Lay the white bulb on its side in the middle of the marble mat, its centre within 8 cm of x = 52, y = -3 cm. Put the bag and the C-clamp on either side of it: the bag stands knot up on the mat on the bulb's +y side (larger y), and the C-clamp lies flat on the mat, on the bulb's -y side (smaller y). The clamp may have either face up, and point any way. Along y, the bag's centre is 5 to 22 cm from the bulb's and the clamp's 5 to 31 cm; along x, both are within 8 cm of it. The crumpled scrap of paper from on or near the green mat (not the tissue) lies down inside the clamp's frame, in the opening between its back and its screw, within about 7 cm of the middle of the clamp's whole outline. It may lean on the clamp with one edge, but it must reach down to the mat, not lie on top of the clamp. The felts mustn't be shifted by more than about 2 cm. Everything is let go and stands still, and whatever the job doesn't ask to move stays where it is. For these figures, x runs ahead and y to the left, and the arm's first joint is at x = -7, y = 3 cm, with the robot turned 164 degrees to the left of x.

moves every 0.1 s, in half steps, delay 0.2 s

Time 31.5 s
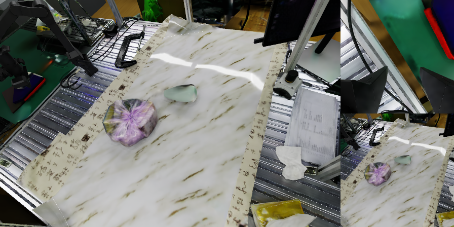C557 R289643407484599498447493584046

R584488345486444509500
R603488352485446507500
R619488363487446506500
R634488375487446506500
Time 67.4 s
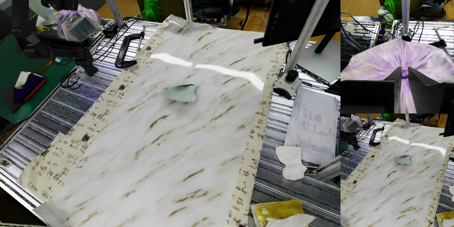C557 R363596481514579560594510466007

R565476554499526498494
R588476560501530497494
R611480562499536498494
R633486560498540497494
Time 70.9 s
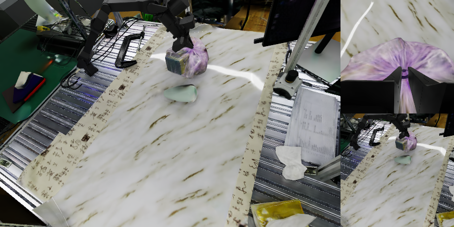C557 R503638430552585490484498401007

R500518500
R500508500
R498512501
R498510501
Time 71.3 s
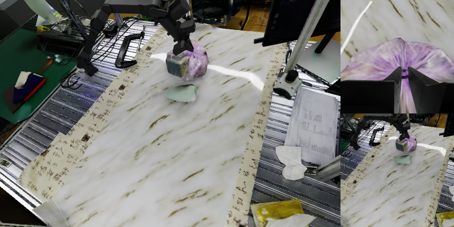C557 R503642430552585490484498401007

R498508501
R498506501501500502518
R498506501501500502518
R499504503501500502516
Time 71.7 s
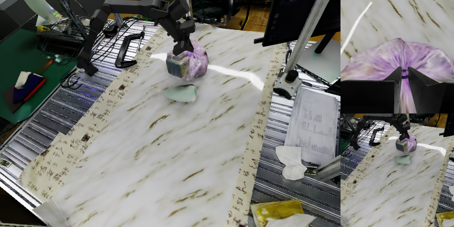C557 R503642429553584490484498401007

R499506498
hold
hold
hold
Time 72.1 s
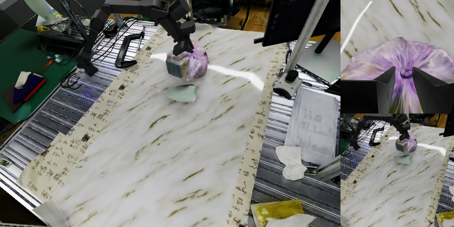C557 R503643430553584490485498401024

hold
R500468500500500496500
R500432500498500489500
R491416508497496488540
R483414511496492486540
R488452510496492493532
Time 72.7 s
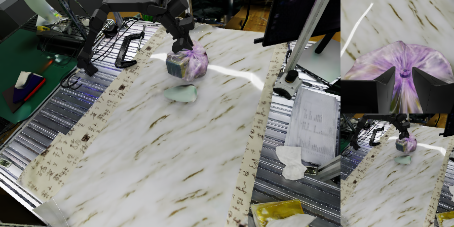C557 R502636430555583490485498401031

R495482503499496498510
R499496498
R500496500
R500494500
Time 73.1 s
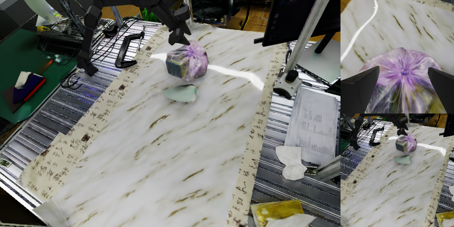C557 R501628431558581491489497401070

R501494502
R500494500
hold
hold
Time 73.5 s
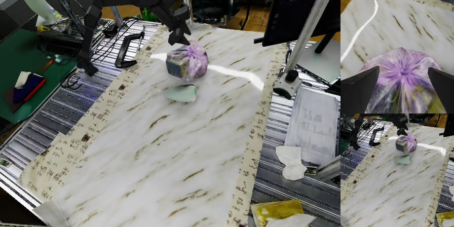C557 R501628431558581491489497401070

hold
hold
R497502507
R489502524498492504500
R473506548495482508500
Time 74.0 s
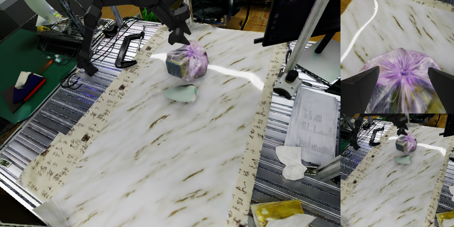C557 R501628431559580491489497401070

R458508572493472511500
R442512591492464514500
R426514604491458515500
R407518611490452518500
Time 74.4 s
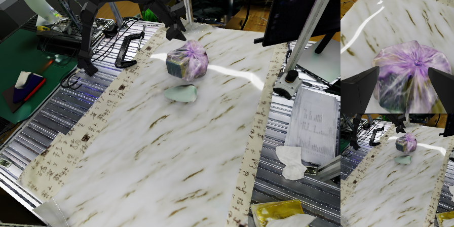C557 R494628442555583497503494400070

R390520610488448519500
R374526608487444520500
R360530603486440519500
R348534589488438519500
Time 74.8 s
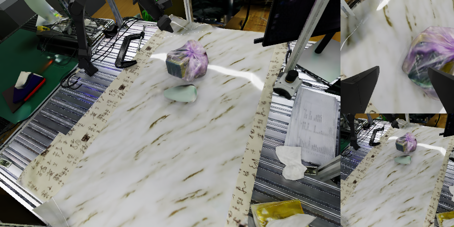C557 R475631463544590508537490408070

R341538575488438519500
R341540559487438517500
R344542545489440516500
R348544530491442515500
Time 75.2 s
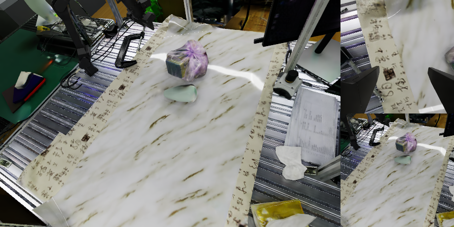C557 R448636479529595516569491429070

R359542513492448514500
R375540504494454513500
R392536498493460511500
R416530494494466509500
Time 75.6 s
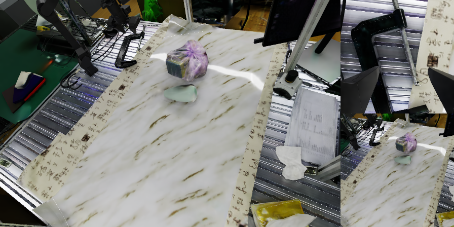C557 R415644485510598518594497466070

R438524492497474507500
R465514494499486503500
R485506498
hold
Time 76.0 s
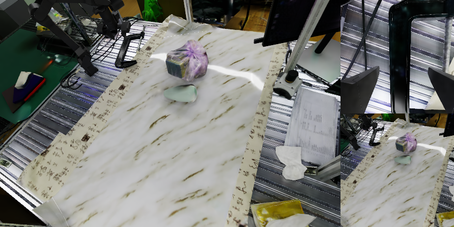C557 R400649484500599517599502487070

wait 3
R500504500
R502508499
R503510501
R501510502
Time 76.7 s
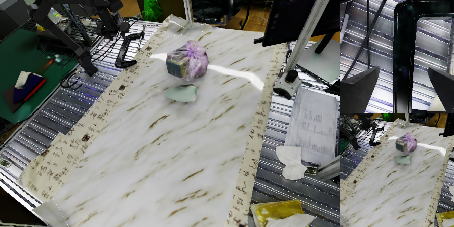C557 R398649484500599517599502488070

R501508502
R501508502
R501510502
R501510502
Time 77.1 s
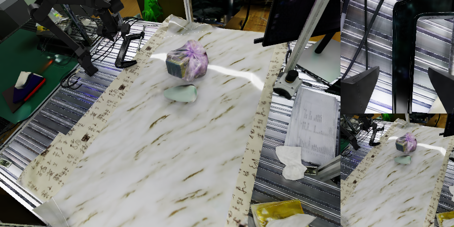C557 R399651484500599517599502488070

R501510502
R501510502
R501508502
R501508502
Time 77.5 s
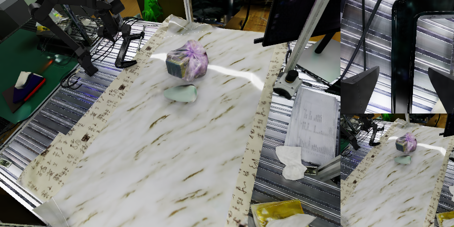C557 R399653485500599517599502488070

R500510500
R501510502
R501510502
R501510502
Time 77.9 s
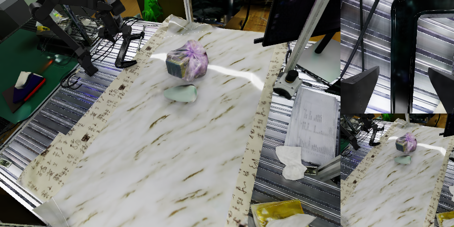C557 R399655485500599517599502488070

R500510500
R499510503
R499510503
R501510502
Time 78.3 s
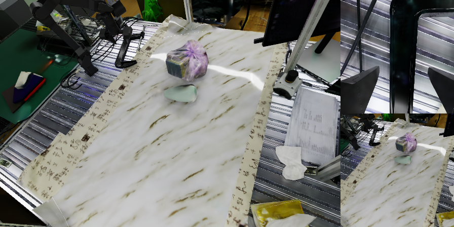C557 R399657485500599517599502488070

R500510500
R501508502
R500508500
R500510500
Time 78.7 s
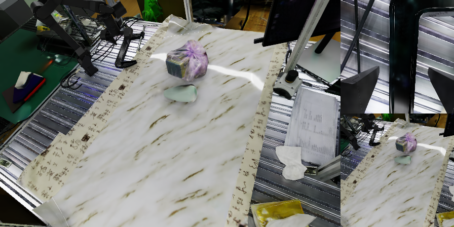C557 R399659485500599517599502488070

R500510500
R500510500
R500510500
R500510500
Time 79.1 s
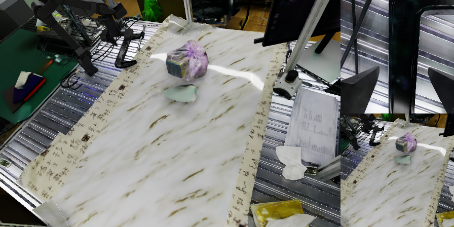C557 R399660486500599517599502488070

R500510500
R500510500
R500510500
R499510498
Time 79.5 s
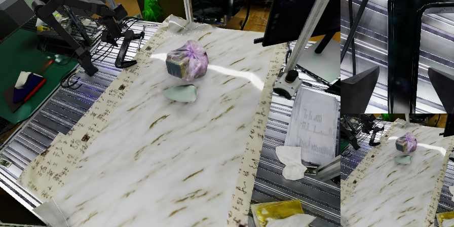C557 R400662486500599517599502488070

R499510498
R500510500
R500510500
R498510501
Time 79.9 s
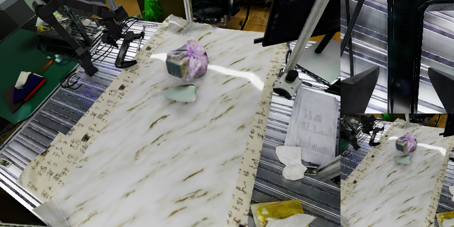C557 R399664485500599517599502488070

R499510498
R500510500
R500510500
R498510501
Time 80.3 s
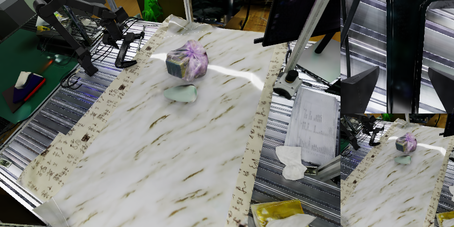C557 R399665485500599517599502488070

R497510499
R500500500
R500500500500500500500
R500500500
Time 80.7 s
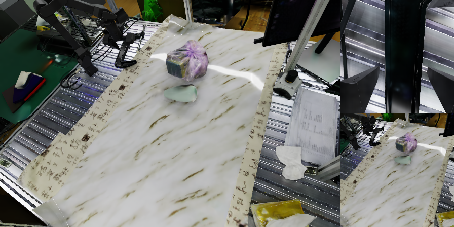C557 R400667485501599517599501488070

R499498498
hold
R497500499500500500460
R500500500500500500460
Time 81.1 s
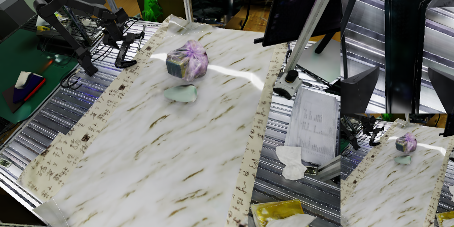C557 R400666485501599517599501488070

R500500500500500500460
R501500502500500500460
R503500501500500500460
R503500501500500500460
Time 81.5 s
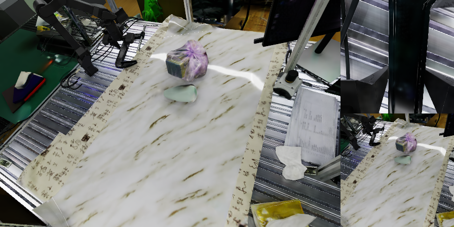C557 R399666486500599517599502488043

R501494502
R500490500
R503474501
R504458502
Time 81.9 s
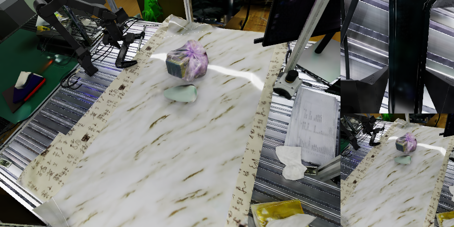C557 R399666486500599517599502488043

R513434487504506495490
R524418471507512493490
R530414455508520490490
R528420444510522489490
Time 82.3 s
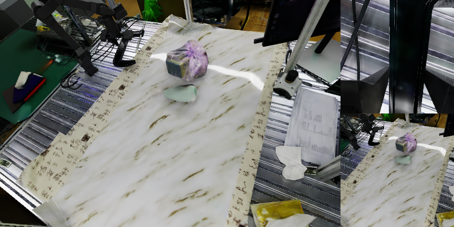C557 R399660484498599516599504486041

R521426437510524489490
R518426434509524487490
R508428431508524486490
R501430431506526484490
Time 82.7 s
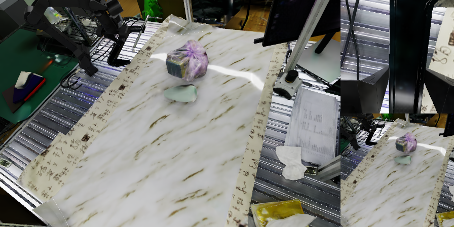C557 R404644471507598521595500469041

R491432430506528484490
R484432430505530482490
R489454457503518486490
R499478487500504493490
